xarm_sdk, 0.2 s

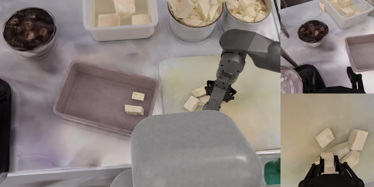R 368 -177 65, -4 -1 -100, 45 89 -3, 21. L 360 439 233, 76 -31 -57, -37 -93 1, 72. Camera -32 81 1051, 40 -2 -92, -6 -100 0
right.set_servo_cartesian([368.3, -176.7, 65.1, -178.4, -1.5, 153.4])
right.set_gripper_position(249)
left.set_servo_cartesian([360.4, 439.3, 232.8, 178.5, -55.0, -20.7])
left.set_gripper_position(850)

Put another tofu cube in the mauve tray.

right.set_servo_cartesian([368.6, -176.5, 75.7, -178.5, -1.5, 153.4])
right.set_gripper_position(239)
